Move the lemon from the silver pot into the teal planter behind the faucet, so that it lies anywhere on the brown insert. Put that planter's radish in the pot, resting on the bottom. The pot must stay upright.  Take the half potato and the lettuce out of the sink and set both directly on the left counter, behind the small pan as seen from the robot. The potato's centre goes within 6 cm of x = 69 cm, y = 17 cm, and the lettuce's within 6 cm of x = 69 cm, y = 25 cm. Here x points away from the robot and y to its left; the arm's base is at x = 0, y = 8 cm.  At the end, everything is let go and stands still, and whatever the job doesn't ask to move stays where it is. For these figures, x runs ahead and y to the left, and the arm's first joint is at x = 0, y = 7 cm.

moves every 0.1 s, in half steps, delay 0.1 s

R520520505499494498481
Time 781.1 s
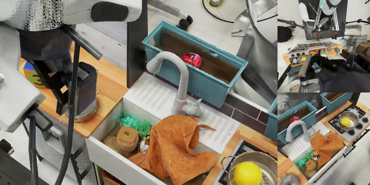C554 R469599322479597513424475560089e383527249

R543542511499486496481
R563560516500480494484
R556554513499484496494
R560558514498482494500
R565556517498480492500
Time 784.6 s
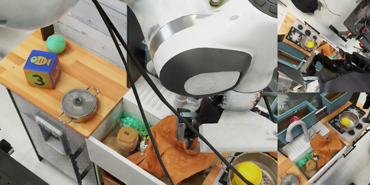C554 R534665338494600500400494493070e437544308

R569552524504480493500
R573554525504476493500
R578560528504472491500
R583568529504474493500
R583574529504476493500
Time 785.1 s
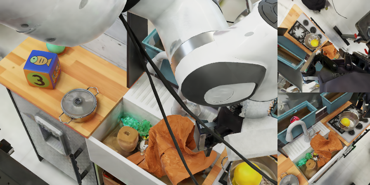C554 R544676341497600499402497480070e446554312

R580572527505478495500
R578574526505482495500
R578576528505484496500
R576574528505486496500
R563558526505490496500
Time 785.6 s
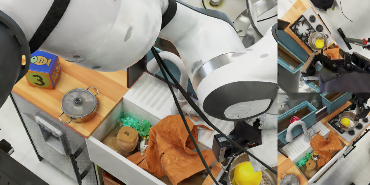C554 R555689343500600498405499468070e455567314

R554552522506490498500
R545544521506490498500
R539536520506490500500
R535530519506492500500
R530524517505492503500
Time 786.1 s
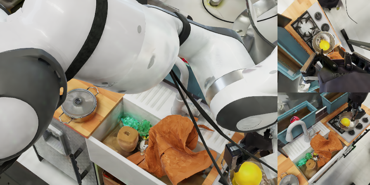C554 R563699345501600498407501464070e460580315

R523520514505494503500
R520516513505494503500
R518514512505494503500
R516514512505494503500
R515514510505494503500
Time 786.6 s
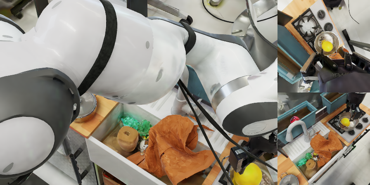C554 R566704346502600499408501462070e463586314

R511508509503496503500
R508504508503496503500
R506498507
R504496507
R504494505
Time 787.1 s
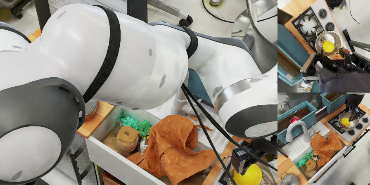C554 R567706347502600499408501461070e464589314

R501496504
R503496503
hold
hold
hold
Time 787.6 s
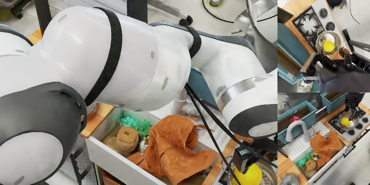C554 R568705347501600500409501459070e464590313

hold
hold
hold
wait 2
R499502498500486500500
R501506496500472500500
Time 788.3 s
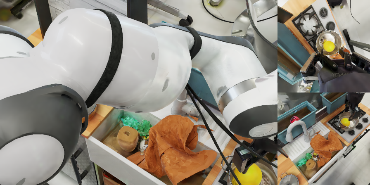C554 R568705347500600501409501459070e465590313

R500514494500466500500
R502520491500466500500
R504532491499476498500
R506542492499484498500
R509550493497492497500
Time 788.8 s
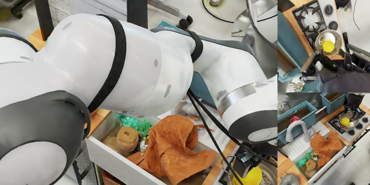C554 R567708347498600502417500444070e465592312

R512554497496496495500
R514552498498498494500
R515546500498498492500
R517538501498498492500
R516524500498498492500
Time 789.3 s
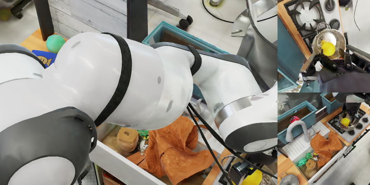C554 R566717347497600502419499442070e466598312

R516520500498498492500
R515518500498500494500
R515520500498500494500
R515522500498500494500
R512524499498500494500
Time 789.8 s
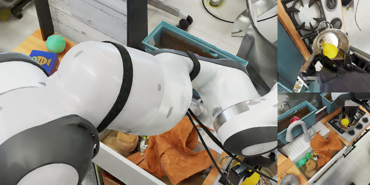C554 R566720347497600502419499441070e467601312

R512518499498500494500
R512512499498500494500
R512506499498500492500
R512504499498500492500
R512502497498500492500
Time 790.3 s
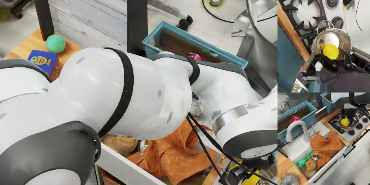C554 R566722347498600502419499441070e467604311

R508504498
R503504497
R499502496
hold
R497500497
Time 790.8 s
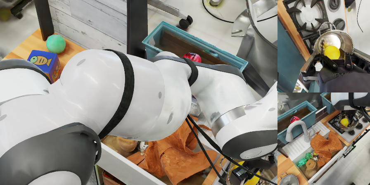C554 R568723347501600501420501441070e467604311

R495498497
R496498499
R496498499
R498496499
R498496501
R498494501
R498494501
R498496501
R498496501
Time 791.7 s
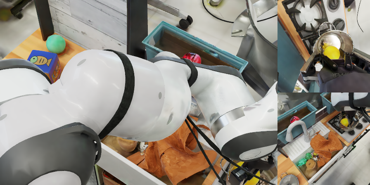C554 R568723347501600501419501441070e467604311

hold
hold
hold
hold
hold
R498500499501500502460
